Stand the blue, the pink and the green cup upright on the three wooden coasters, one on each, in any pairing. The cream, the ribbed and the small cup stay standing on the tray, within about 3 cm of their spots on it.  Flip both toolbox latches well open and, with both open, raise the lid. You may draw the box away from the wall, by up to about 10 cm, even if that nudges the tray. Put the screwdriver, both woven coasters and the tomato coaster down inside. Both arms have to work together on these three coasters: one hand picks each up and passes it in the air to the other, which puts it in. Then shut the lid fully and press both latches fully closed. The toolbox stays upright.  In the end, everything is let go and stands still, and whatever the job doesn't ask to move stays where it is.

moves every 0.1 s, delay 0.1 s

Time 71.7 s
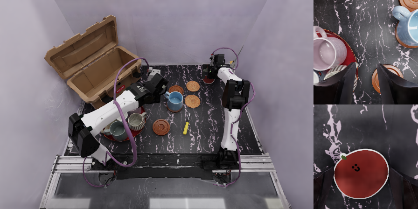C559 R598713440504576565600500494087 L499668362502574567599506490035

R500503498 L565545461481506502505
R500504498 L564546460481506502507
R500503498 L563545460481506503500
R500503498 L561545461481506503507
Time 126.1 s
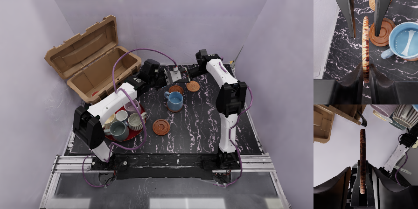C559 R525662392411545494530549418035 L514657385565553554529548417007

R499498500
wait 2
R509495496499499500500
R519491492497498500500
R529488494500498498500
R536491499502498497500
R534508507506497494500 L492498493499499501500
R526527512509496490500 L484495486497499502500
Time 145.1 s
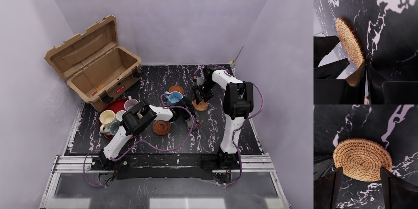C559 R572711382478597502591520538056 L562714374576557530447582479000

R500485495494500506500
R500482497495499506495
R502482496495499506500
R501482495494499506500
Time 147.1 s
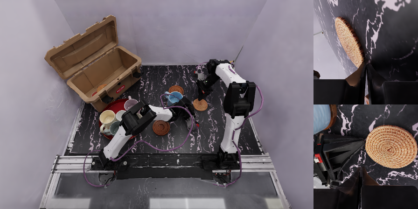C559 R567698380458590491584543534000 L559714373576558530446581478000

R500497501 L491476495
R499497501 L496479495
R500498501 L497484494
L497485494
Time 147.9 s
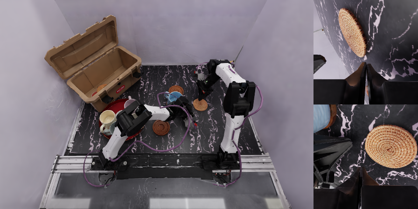C559 R567698380457590491584543534000 L557707373576557530447582478000

L500502498
L500507498
L500506499
L501504499
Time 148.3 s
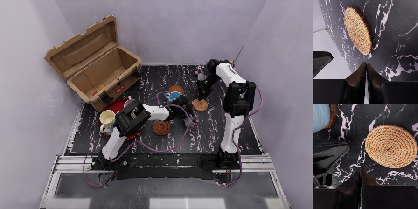C559 R567698380457590491584543534000 L557707372576557530447582478000

L501504499
L501504499
L500504500
L500504500
L500504500
L500503500
R510498504503500493523 L496498498
R520498507505500487523 L491493496499499502500
R527497512507500483540 L492482494
R530496515509500481525 L496467493501499500500
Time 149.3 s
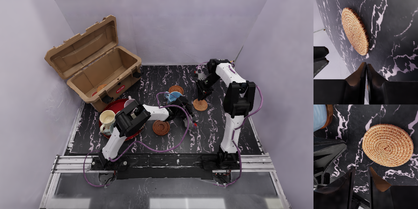C559 R569698381463593493586537535027 L555709371575560529445580477000

R529499517511500481540 L504464496502499497500
R528504518511500482526 L509470499503499495500
R521512511508500487519 L511490500502499497500
R514519503504500492500 L513504501
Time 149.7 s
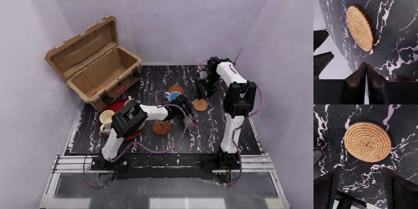C559 R575698385476597500590522538068 L555704370576559529446581478000

R509517498501500495500 L512504503
R507511499501500496500 L510502505501498498500
R506504502503500496500 L509495505502498498500
R506504502502500497500 L509488506503498497500
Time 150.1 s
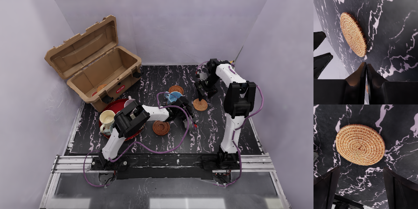C559 R576702384478597499590521538069 L556708369575560528444580477000

R506504500502500497500 L509487506503497496500
R505503499501500497500 L509488506503497497500
R505502499501500497500 L508489505502498497500
R503499500 L505493504
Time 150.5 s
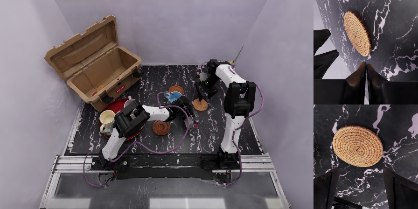C559 R577703384480598500591519538069 L558705370576558530446581479000

R502498501 L501500502
L498504501
L498504500
L499503500
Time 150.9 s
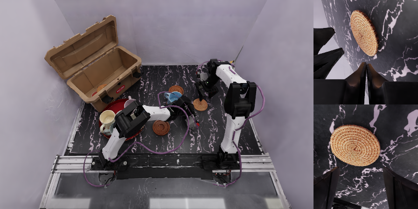C559 R578702385481598502591517538069 L558705371576557531447582478000

hold
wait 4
R500509502501500500500 L502505503
R501517505 L505509507
R501522505 L509514510
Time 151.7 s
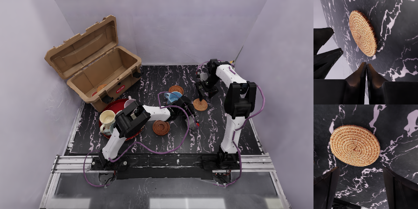C559 R578704384481598501591517538069 L559706371576558530447582478000

R501522506 L511516513
R501523504 L509513509
R500522502 L507510507501500498500
R500521501499500500500 L504507505
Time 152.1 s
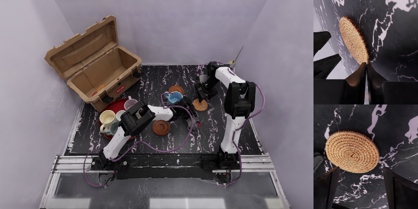C559 R578708385481598503591517538069 L561713373575559530445580477000

R500521500498500500500 L504506504
R500518500 L504502504
R500516500 L502500503
R494514498497501501496 L501500502
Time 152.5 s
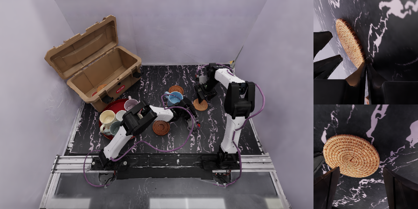C559 R578709385481598504591516539069 L562714374576557531447582478000

R488513496497502502500
R483513493496501502492
R481511492496501502494
R482508494497500502500
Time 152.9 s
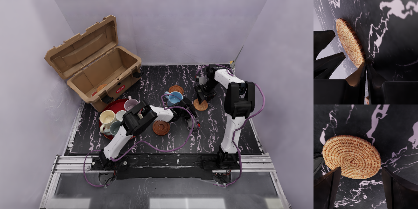C559 R577711383481598502591517538061 L562714374576557531447582478000

R485507497498501502500
R490506498
R491506498498502502500
R491505498498501502500
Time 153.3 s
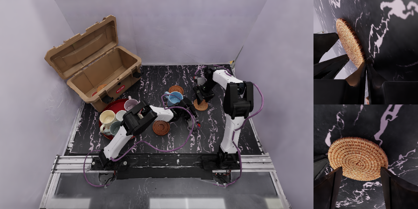C559 R575711383481598502591517539061 L562714374576557531447582478000

R491505498498501502500
R491499496497501505494
R492493493495500507494
R492487493494499508492
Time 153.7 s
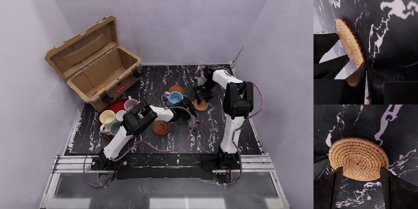C559 R574711383479598502591519537056 L563714374576557531447582478000

R496482494494499508500
R499478498495500507495
R500478499496500506500
R500479497495499506500
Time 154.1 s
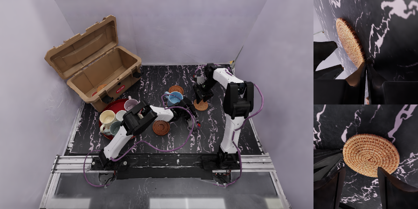C559 R571706382472596499589526537050 L563714374576557531447582478000

R501480495495499506500
R501480495495499506495
R500481495495499507495
R498482495495499508491
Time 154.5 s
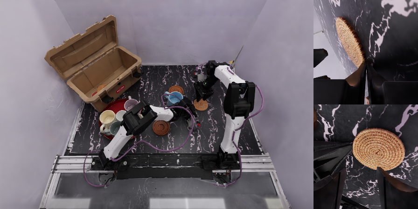C559 R570701381467594496588532536046 L562714374576557531448582478000

R495483497496499509494
R495490497496499508484
R495495497496499508484
R498500497496498505484
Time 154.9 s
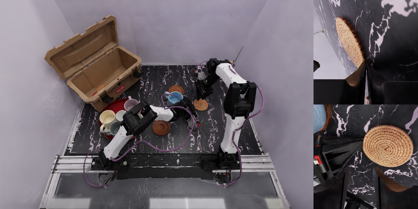C559 R567697381461592495585539535029 L562714374576557531448582478000

R501501498497498504484
R503502499498498502485
R504500500498499502487
R504501500498499501491 L495495497500501501500
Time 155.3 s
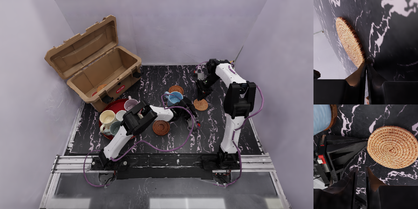C559 R566697380458591494584541535008 L562714374576557531448582478000

R505501500498499501493 L490489495
R505501500 L486482493
R505500500 L482476491
R504499501 L484476494
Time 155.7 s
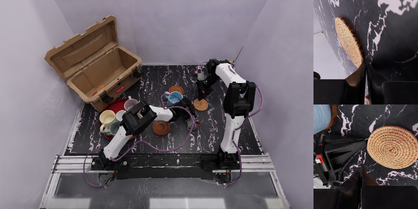C559 R567698380458590492584542534000 L560714373576558530446581477000

R502498500 L490477497
L494482500
L494488499
L494490499
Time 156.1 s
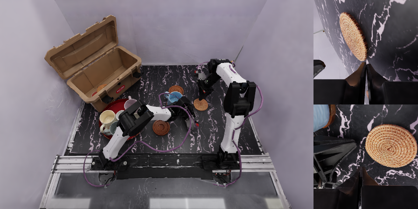C559 R568697380458590491584543535000 L559711372576558530447582477000

L494490499
L496489499
L498489500
L500492501
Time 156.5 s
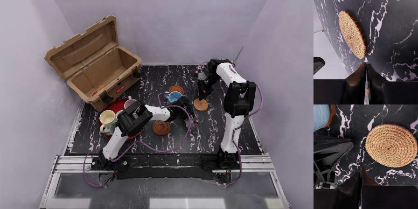C559 R568697380458590491584543535000 L558708372576558530447582478000

hold
L499504500
L499505500
L499504500
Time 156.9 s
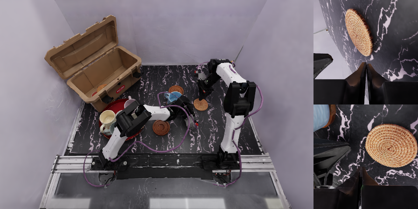C559 R568697380458590491584543535000 L558707372576557530447582479000

L500503500
L500503501
L500503500
L500503500
L500503500
L500503501
R508500507506496495523 L494498500499498501500
R517499513512491490523 L489493500499496502500
R523497519517488487540 L489486497499489502500
R527494523520487485525 L490476494499483501500
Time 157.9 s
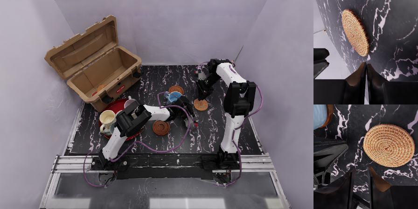C559 R570698382461592493584538540027 L556709372574560530445580477000

R526495523521488486540 L500467491501480498500
R525497522522488486526 L509466486502481496500
R518504512515492490519 L516480484501487496500
R512511504509495493500 L519491489501491496500
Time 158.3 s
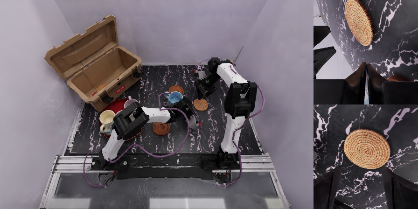C559 R575700386470595503582524552068 L556703368569560541448580470000

R508508503506497495500 L517498500501493496500
R507503502505498496500 L516506506501495497500
R506496504505498497500 L512510506500496498500
R506494504505499497500 L509509504500497498500
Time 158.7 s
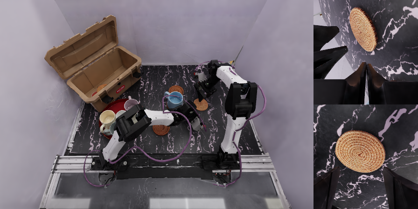C559 R575703386472596504581522554069 L559705367568560543450580468000

R505494502504499497500 L508500503501497497500
R505494502504499497500 L509493504502498496500
R504493502504499497500 L509493504502498496500
R503493501503499498500 L509493503502498496500
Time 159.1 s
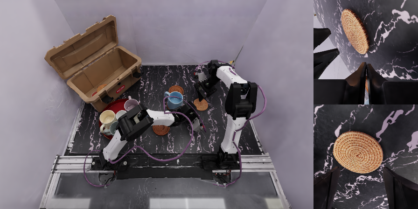C559 R576703386473596505581519555069 L559706367567560543449580467000

R502495501 L509494503502498496500
L507496501501499497500
R500502499 L505499499
R499503499 L503500497
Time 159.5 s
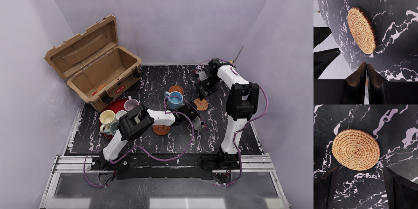C559 R577701387475596508581517556069 L560705369568557546453582467000

R499502499 L502500498
R499502499
R500502500
R500502499
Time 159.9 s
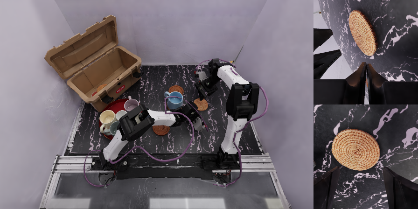C559 R577701387475596508581517556069 L561705368568557546453582468000

R500502499
R499502499
R499502499
R500510503500500500500 L502507503
R502517506501500500500 L504514506501500500500
R502523505 L505519506
R502527504 L503521506
R501527502 L501518505
R501524502 L502513505501500500500
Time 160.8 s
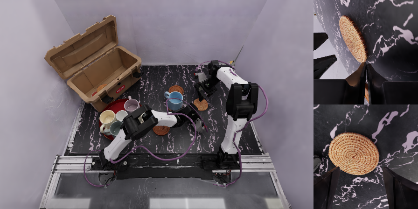C559 R577706387474596509581517556069 L562713369567559545452581467000

R501522501499500500500 L502505505
R501520500 L502500504
R501517501 L499500503
R501514500 L499500502
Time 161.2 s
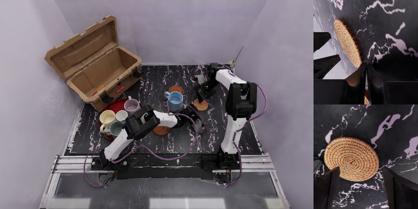C559 R577710386474596508581517556069 L563714369568558545452582467000

R495510499499501501496 L499500503
R490508496 L499499503
R486508491498501502492 L499499502
R484505489498501502494
